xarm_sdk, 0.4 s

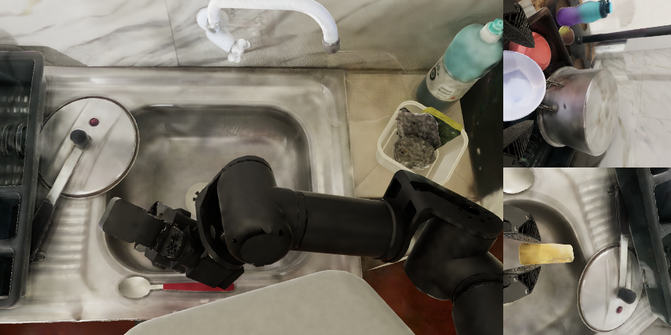R 313 160 186, 35 46 -82, 89 -43 14, 29. L 218 472 350, 67 67 -32, 70 -71 0, 92. Camera 150 15 992, 31 -5 -95, -2 -100 4
right.set_servo_cartesian([312.6, 160.5, 185.8, 170.2, -34.2, 69.8])
right.set_gripper_position(270)
left.set_servo_cartesian([217.5, 472.5, 349.8, 179.8, -71.6, 45.0])
left.set_gripper_position(850)

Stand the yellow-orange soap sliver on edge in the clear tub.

right.set_servo_cartesian([335.8, 100.2, 194.9, 165.4, -26.7, 78.8])
right.set_gripper_position(206)
left.set_servo_cartesian([217.5, 472.5, 349.8, 179.7, -71.6, 45.1])
